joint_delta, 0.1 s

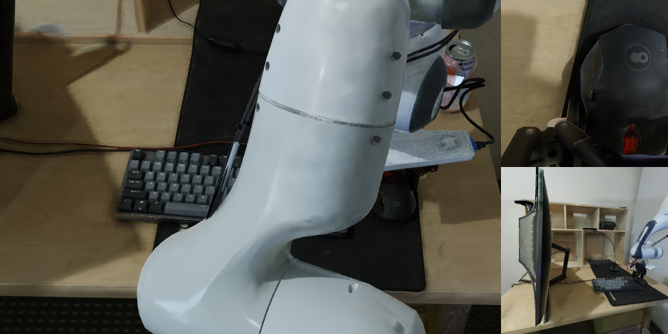R joints -21 29 2 -129 -2 159 -30, 501 -169 15, -1 0 -100, -19 98 0, 77. Camera -409 3 985, 70 4 -71, 5 -100 0

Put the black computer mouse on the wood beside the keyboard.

R500500500500500500500463
